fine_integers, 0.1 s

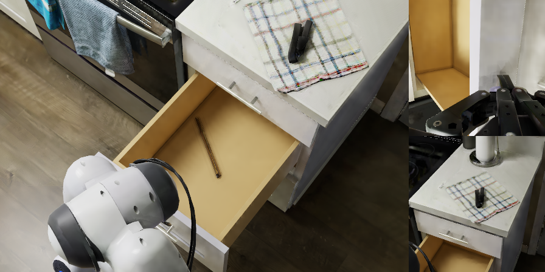R 460 92 -244, 57 -57 -59, -44 40 -81, 2. Camera -57 0 1296, 43 -4 -90, -9 -100 0
46033,9155,-24371,-10044,23323,-12017,224

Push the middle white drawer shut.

48873,7548,-25866,-10062,23252,-11584,214
